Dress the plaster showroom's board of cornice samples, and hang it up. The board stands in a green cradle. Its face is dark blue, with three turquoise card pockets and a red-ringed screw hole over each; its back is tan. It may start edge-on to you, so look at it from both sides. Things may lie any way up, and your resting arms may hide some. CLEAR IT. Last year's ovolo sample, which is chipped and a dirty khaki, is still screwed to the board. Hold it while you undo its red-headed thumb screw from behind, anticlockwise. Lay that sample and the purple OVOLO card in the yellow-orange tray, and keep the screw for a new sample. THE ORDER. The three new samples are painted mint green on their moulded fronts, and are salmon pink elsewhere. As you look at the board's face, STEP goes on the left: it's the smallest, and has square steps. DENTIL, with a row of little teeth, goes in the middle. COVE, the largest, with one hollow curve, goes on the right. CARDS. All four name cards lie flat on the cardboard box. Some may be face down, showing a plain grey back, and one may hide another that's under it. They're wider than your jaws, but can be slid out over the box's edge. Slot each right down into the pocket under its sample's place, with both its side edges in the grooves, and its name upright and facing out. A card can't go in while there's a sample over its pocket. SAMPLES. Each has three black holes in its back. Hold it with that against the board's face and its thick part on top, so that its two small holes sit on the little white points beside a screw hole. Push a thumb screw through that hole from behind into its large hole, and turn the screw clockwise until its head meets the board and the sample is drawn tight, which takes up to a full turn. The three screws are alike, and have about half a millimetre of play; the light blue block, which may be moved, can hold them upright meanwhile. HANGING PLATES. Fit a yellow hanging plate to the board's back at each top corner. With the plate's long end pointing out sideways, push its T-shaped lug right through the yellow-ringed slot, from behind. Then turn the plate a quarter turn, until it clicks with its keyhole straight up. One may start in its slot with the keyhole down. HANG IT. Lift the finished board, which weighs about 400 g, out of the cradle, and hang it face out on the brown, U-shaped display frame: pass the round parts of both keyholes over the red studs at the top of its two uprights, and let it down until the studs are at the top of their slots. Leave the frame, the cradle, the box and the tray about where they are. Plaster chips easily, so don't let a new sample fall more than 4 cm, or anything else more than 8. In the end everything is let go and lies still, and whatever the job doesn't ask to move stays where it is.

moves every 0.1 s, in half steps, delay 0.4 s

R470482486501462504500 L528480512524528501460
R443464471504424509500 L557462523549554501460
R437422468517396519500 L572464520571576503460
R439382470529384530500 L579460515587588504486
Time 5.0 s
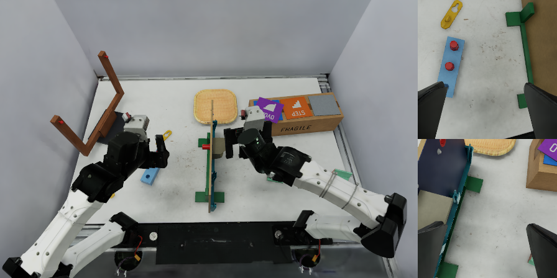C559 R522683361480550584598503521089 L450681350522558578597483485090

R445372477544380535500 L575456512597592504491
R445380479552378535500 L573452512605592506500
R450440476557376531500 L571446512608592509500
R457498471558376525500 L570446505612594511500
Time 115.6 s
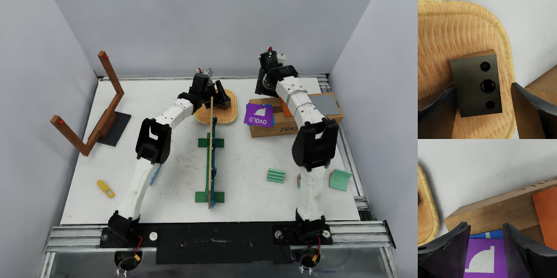C559 R554701427515578561597501475036 L510731441556557560578439485060

R504568489486496499500 L497514495
R504570491486496499500 L497514495
R503564482486490499500 L497514495
R503556476488484500500 L497514495
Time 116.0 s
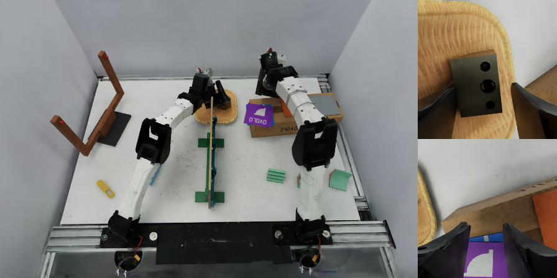C559 R554703427515578561597501475036 L510731441556557560578439485060

R504552460488478498500 L497514495
R506536446490474498500 L497514495
R500500500500500500500 L497514495
R500500500500500500500 L497514495
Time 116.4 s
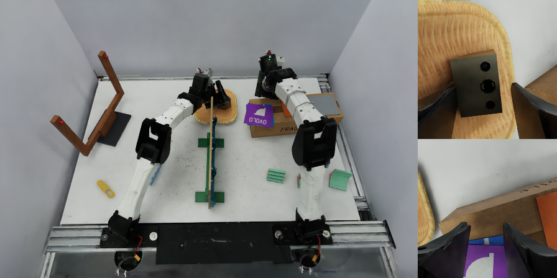C559 R553706427514579560597501477036 L510731441556557560578439485060

R496500509 L497514495
R506520499494504499500 L497514495
R508532491490504498500 L497514495
R508532491490504498500 L497514495
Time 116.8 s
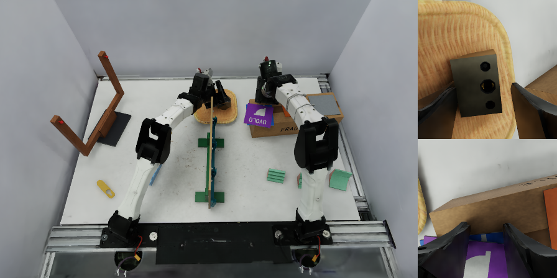C559 R553709425510579560599500483036 L510731441556557560578439485060

R517502485499498484500 L487496483
R528470479506492467500 L479478473
R524444462518478447500 L468462463
R510416447529466432500 L459444458
R498414435535456425500 L465444469
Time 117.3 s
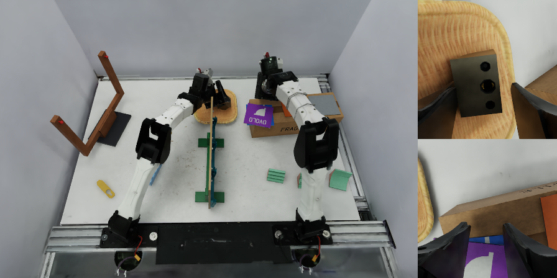C559 R553706426510578562599501483036 L510731441556557560578439485060

R496418438539454422500 L476444485
R503446440538456420500 L488446498506500499500
R507468440535458415500 L489446502507500497500
R505476440535458415500 L489446502509500498500
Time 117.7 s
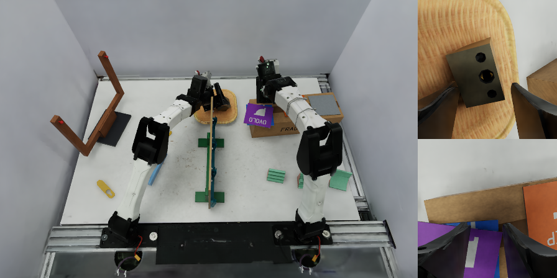C559 R554702420519571568598480493036 L508731436555560558579440487060

R502470439537456415500 L489446504509500498500
R500460439542456418500 L491446504509500498500
R498450438548458422500 L494446511509500496500
R494440438558460430500 L499448516513500494500
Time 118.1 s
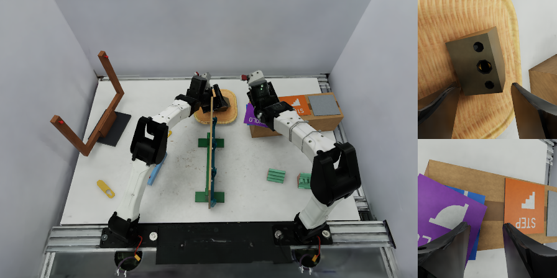C559 R552695408522552583584446511036 L507731434555562557579440488060

R490432435567462436500 L500448520514500492500
R493504429551462436500 L504454519513500494500
R495576422535462435500 L507466516511502494500
R501616451511472443500 L510480512509502496500
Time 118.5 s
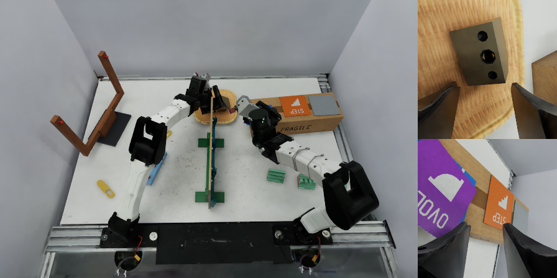C559 R551694396515531594553417518036 L505731432554564554580442490060

R503622482499480451500 L510488510507502497500
R499550506505486476500 L507492507
R497500506513490494500 L505494505
R500478498514492503500 L505496505
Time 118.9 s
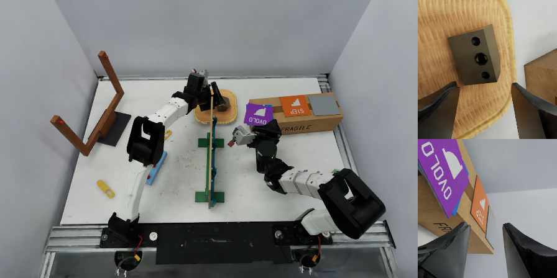C559 R552702384504512599520403511036 L505726433554562557580441488060

R501484494508494502500 L504498503
R503498493502494498500 L504500503
R504504491 L502508498
R504504491 L501510496
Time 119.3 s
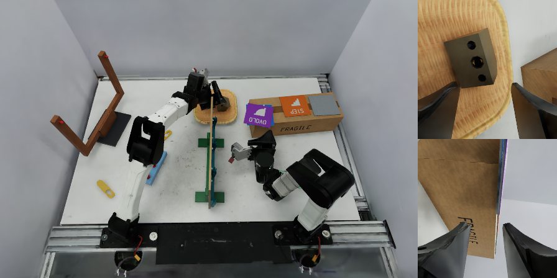C559 R551714384500514599504401514036 L505725434555560558579440487060

R503502494 L501514496
L501514496
L501514496
L499512496
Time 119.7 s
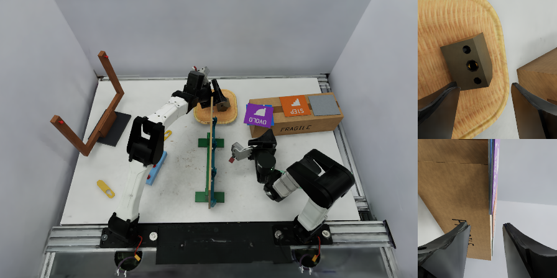C559 R551713384498512599504401512036 L506723435556559559579440485060

L498512498
L498512498
L498512498
L498512498
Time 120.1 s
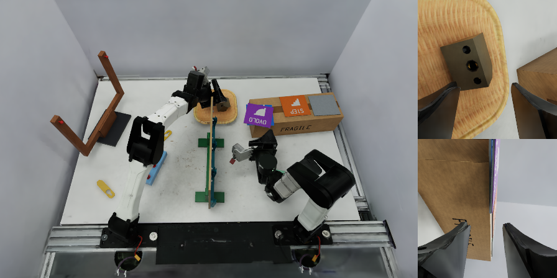C559 R551713384497511599504401511036 L506723435556558559579440485060

L498512498
L498512498
L498512498
L498510498
L498510498
L500508498
L500508498
L500506500
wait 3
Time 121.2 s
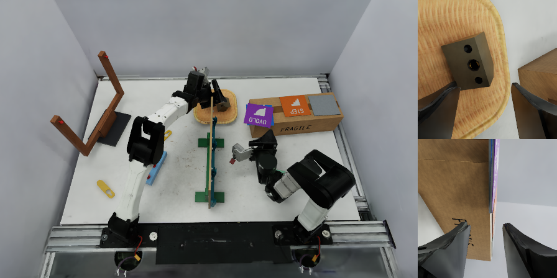C559 R551713384497511599504401511036 L505724435556559558579440486060

hold
hold
R497498506502498500490
R496496511504496503490
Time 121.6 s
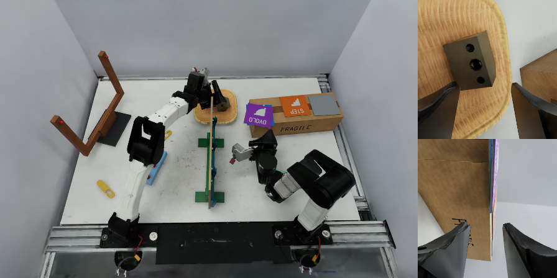C559 R551713384497511599504401511036 L505725434555560558579440486060

R498496520506496503492
R499494526506496503500
R498498532506496501500
R493494535506496501500
R490488533508496502500
R485482534509496504500
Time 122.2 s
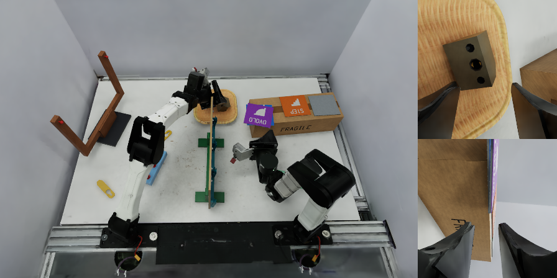C559 R552713384497511599504401511026 L505725434555560558579440486060

R485478534509496504500
R485480536509498504500
R487482536508498502500
R487484534508498502500
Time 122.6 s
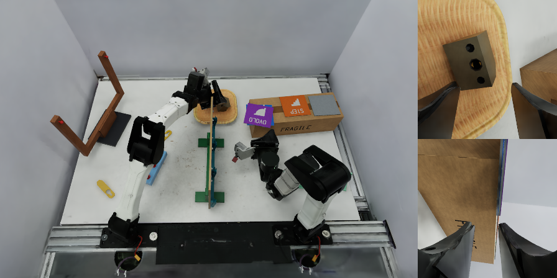C559 R554715387497512599503401512026 L505725434555560558579440486060

R488486528506498501500
R490486522506498501500
R488486518506498501500
R488488518
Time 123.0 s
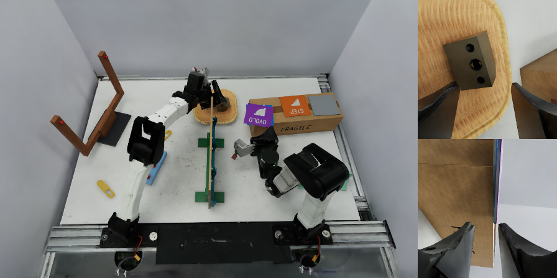C559 R554714389497511599504401511026 L505725434555560558579440486060

R488488518
R488488518
R491488515
R494490509
R497494504
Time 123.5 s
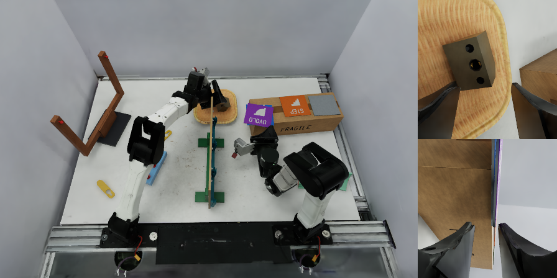C559 R554714391497510599504401511026 L505724435555560558579440486060

R500496502
hold
hold
hold
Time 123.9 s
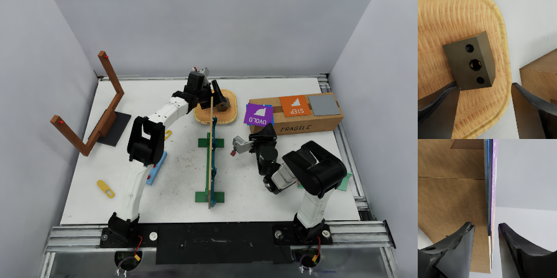C559 R552713393496509600504400509026 L505724435555560558579440486060

R500498500
R500494500
R500494500500500500475
R500494500500500500475
R500496498500500500485
R501508496
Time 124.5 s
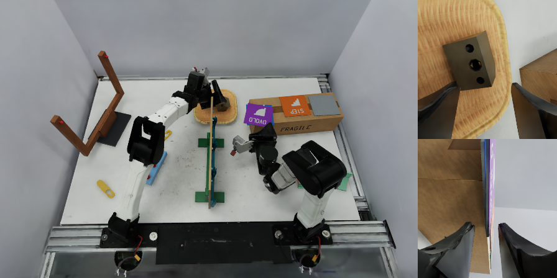C559 R552713393496508600505400508026 L505724435555560558579440486060

R501508496
R501508496
R501508496
R501508496
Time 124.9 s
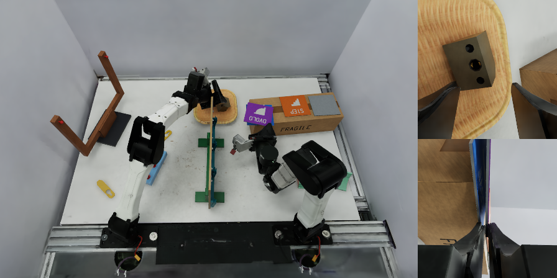C559 R552711393496506600505400506003 L505724435555560558579440486060

R501508496
R501508496
R503508496
R502508498
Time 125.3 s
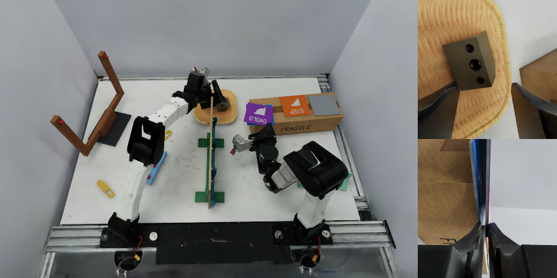C559 R552711393496506600505400507003 L505724435555560558579440486060

R503508496
R501508496
R500508498
R502508498
R502508498
R502508498
R502508498
R502508498
R500508498
R501508496
R500508498
R502508498
R502508498
R502508498
R500508498
R500506498
R500506498
R500506498
R500506498
R501502496494500499498 L502442533537506487482
R503498496491500496498 L504384566576514474482
R503498494487500493498 L482362564594518465486
R503496493483500491498 L451342552599520462500
